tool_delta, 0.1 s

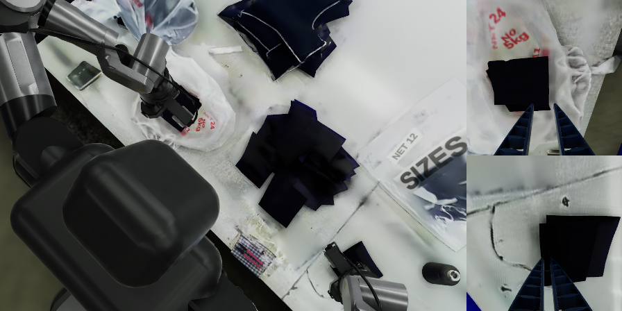R 317 1112 -82, 7 100 4, 83 -8 55, 9. L -203 1028 402, 0 100 0, -62 0 -78, 28. Camera 1150, 0 97 25, 100 0 0

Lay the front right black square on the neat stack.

R501497512499500500491 L500500500
